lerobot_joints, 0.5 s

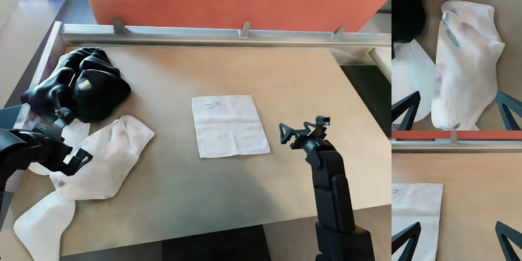R joints 2 6 -2 -112 -6 0 43, 442 -239 125, 92 -1 -38, -1 -100 1, 100. L joints 10 -66 -3 82 67 -41 -72, 387 490 162, 33 -20 -92, -57 -82 -2, 99. Camera 181 219 648, 44 -14 -88, -11 -99 10
{"right_j1.pos": 2.1, "right_j2.pos": 6.0, "right_j3.pos": -2.5, "right_j4.pos": -112.1, "right_j5.pos": -6.1, "right_j6.pos": -0.1, "right_j7.pos": 42.6, "right_grip.pos": 100, "left_j1.pos": 9.9, "left_j2.pos": -65.9, "left_j3.pos": -2.6, "left_j4.pos": 82.2, "left_j5.pos": 67.3, "left_j6.pos": -40.9, "left_j7.pos": -71.7, "left_grip.pos": 99}

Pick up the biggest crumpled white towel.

{"right_j1.pos": 2.1, "right_j2.pos": 6.0, "right_j3.pos": -2.5, "right_j4.pos": -112.1, "right_j5.pos": -6.1, "right_j6.pos": -0.1, "right_j7.pos": 42.6, "right_grip.pos": 99, "left_j1.pos": 15.3, "left_j2.pos": -68.9, "left_j3.pos": -9.8, "left_j4.pos": 75.8, "left_j5.pos": 69.4, "left_j6.pos": -46.2, "left_j7.pos": -72.2, "left_grip.pos": 99}
